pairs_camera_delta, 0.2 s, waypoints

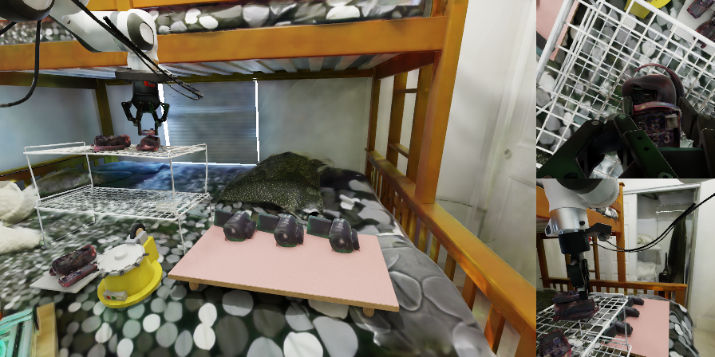R -384 -149 852, -1 98 18, -97 3 -24, 45. Camera 509, -2 -95 -30

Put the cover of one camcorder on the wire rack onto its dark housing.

position x=-4 y=+0 z=+0 rotation rx=-0.1 ry=+0.4 rz=+1.7 grip=-32
